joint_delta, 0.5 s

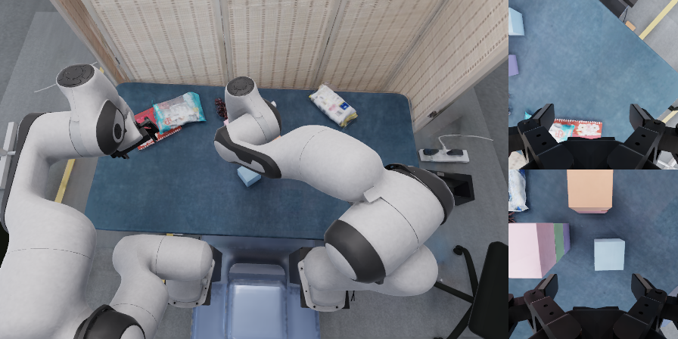R joints 15 -4 22 -134 1 130 44, 395 52 231, 0 -1 -100, -79 -61 1, 85. L joints -3 -44 18 -147 13 104 105, 311 360 365, 1 0 -100, -61 79 0, 85. Camera -39 12 1123, 36 0 -93, 3 -100 0

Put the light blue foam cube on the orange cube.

R506518508408498611513501
